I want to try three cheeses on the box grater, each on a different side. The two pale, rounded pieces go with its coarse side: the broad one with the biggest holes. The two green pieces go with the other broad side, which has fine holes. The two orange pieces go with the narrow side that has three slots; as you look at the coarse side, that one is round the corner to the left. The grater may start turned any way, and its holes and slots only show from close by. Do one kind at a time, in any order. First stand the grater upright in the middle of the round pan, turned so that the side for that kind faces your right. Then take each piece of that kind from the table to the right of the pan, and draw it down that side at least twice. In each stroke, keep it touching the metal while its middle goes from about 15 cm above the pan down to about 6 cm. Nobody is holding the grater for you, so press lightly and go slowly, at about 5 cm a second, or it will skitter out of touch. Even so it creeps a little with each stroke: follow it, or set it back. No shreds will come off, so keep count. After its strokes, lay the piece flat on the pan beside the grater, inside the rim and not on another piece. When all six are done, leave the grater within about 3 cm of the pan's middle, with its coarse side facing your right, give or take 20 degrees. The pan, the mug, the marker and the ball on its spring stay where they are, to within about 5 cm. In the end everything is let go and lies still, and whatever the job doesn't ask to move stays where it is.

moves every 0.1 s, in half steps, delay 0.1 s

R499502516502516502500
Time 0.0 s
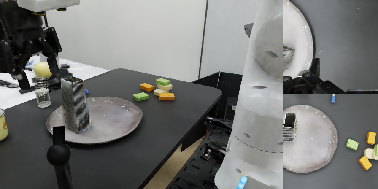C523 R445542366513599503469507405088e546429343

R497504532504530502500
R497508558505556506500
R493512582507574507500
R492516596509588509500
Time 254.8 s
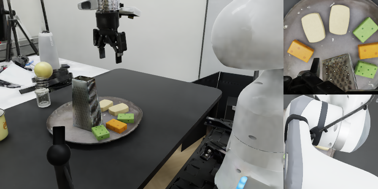C523 R467551440503600503577500436088e542432364

R390512397492448505500
R416512425492460505500
R434512448494470505500
R456512474494480505500
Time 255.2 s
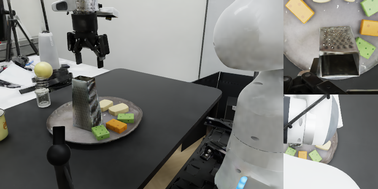C523 R455552425502600502589499454088e540432362

R469510491494488505500
R474508498494492505500
R474506500494494505500
R474506500496494506500
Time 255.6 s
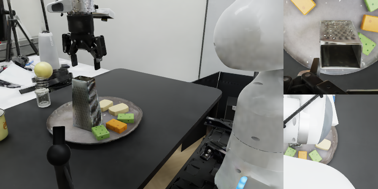C523 R454552424502600502590499457088e539432362

R474506502496494506500
R474504502496496506500
R476502502496498504500
R482500501
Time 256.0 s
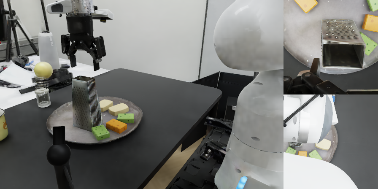C523 R452553424501600501591499459088e539433363

R488500499
hold
hold
R504498498
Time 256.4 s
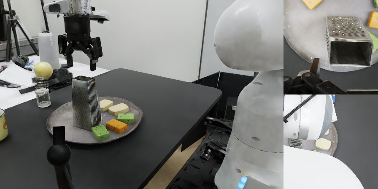C523 R450553424500600500591500459088e538433365

R506496498
R506496498
R506496498
R506496498
R506496498
R506496498
R506496498
R504498498
R504498498
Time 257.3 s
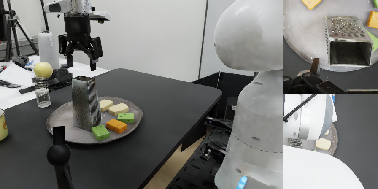C523 R450553424500600500591499459088e538433365

hold
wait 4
R498514500
R496524502500504500500
R492542505500506502500
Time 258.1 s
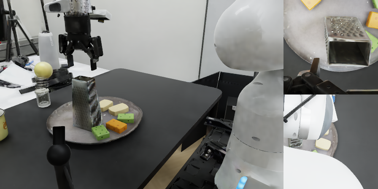C523 R451553424501600500591499459088e538433365

R487556509500508502500
R485566509502508502500
R485570509502508502500
R485566509504506500500
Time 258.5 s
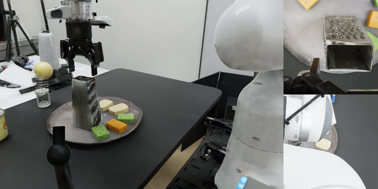C523 R451559424500600498590499457088e537435368

R487560511504504500500
R487552511504504500500
R487548511506504500500
R491536507506504500500
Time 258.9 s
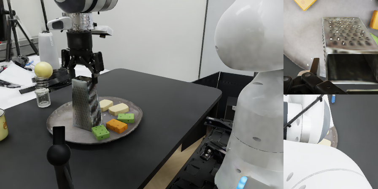C523 R451566424501600497590498457088e535436371

R496526504506504502500
R496516502506502502500
R498508502506502502500
R498506504506502500500
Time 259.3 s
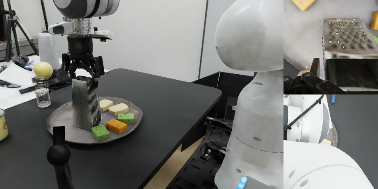C523 R451568423501600497590498457088e535437373

R496504504506502500500
R496504506506502500500
R496504506506502500500
R496504506506502500460
R496504504504504500460
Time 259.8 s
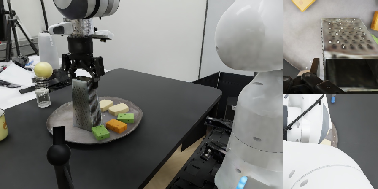C523 R451568424501600499590499456085e535437373

R498504502502502500460
R498504500502502502460
R498504500500500500460
R498504500500500500460
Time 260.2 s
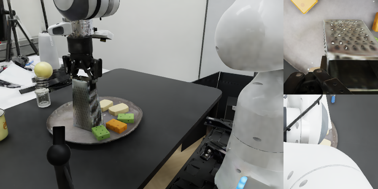C523 R451568424501600500590499455069e535437372

R498504500500500502460
hold
hold
hold
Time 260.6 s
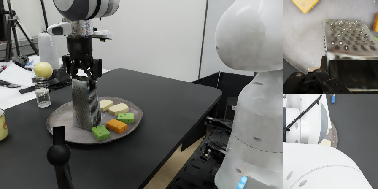C523 R451568424500600500590500456069e535437372

hold
R502490500
R502478500
R502462502
R504446504498502500490
R516448521498508500490
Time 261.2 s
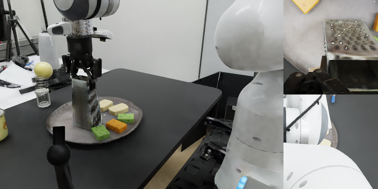C523 R450567425500600501589501455069e535437372

R527454538498512500490
R530468545496514500490
R532482545496514500490
R522496530494510500490
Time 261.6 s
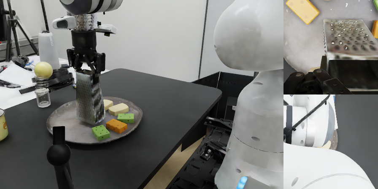C523 R455564431500600502587501450069e537436371

R509508515494506500490
R500514504494504500490
R494518500
R494518504
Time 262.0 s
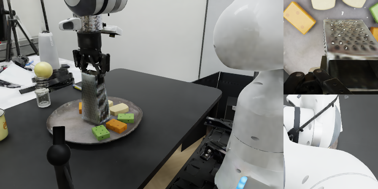C523 R457566432500600501585500448069e537436373

R494518505
R493510507
R495504508
R495504508
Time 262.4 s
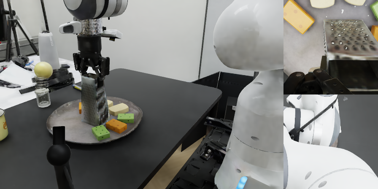C523 R456568431500600500585500447069e537437374

R495504508
R495504508
R495504508
R495504508
R495504508
R498502506500500500519
R500502502500500500519
R500502502500500500519
R500500502500500498513
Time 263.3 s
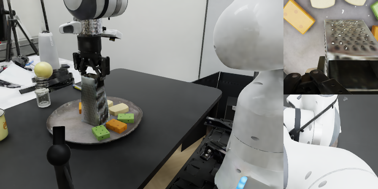C523 R456568432500600500585500447083e537437374

R502482500500498498505
R502466500
R504442498
R506420496
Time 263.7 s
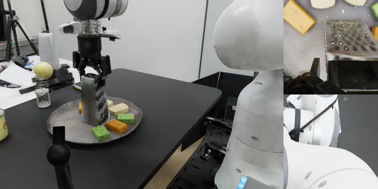C523 R456567432499600501585501447088e537436373

R504404494
R500396494
R498402494494498500500
R498414494494496500500
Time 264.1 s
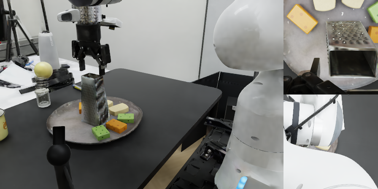C523 R456556433500600503584501446088e539434367

R499440492492496501500
R499462490492496501500
R499476490492496501500
R501482490492496499500
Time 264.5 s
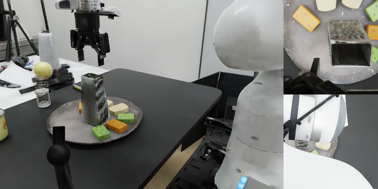C523 R456551433500600504584502446088e540433364

R501482490492496499500
R501482490492496499500
R498482494492496501500
R498486496496496502500
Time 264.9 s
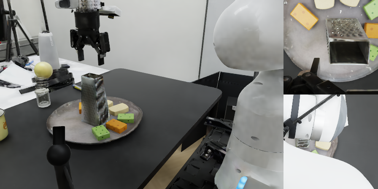C523 R456550432500600501585500447088e540433364

R500492498
hold
hold
hold
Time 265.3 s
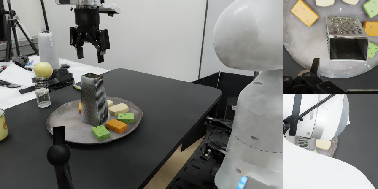C523 R456548432500600500585500448088e540432363

hold
hold
hold
hold
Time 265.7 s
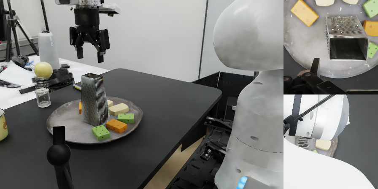C523 R456548432500600500585500448088e540432363

hold
hold
hold
hold
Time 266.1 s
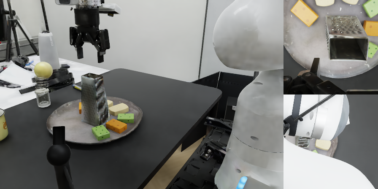C523 R456548432500600500585500448088e540432363

hold
hold
hold
hold
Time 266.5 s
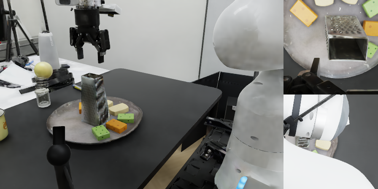C523 R456549432500600500585500448088e540432363

done
